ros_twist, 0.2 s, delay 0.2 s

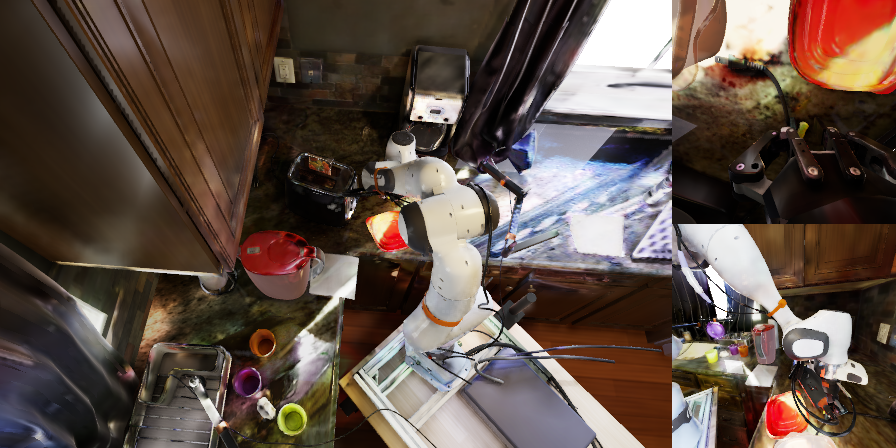R 461 -253 19, -1 0 -100, 27 96 0, 32. Camera -40 417 1392, 35 -29 -89, -63 -77 0

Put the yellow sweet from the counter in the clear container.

twist: {linear: {x: 0.002, y: 0.000, z: 0.000}, angular: {x: 0.00, y: 0.00, z: 0.00}}
gripper: {position: 0.032}
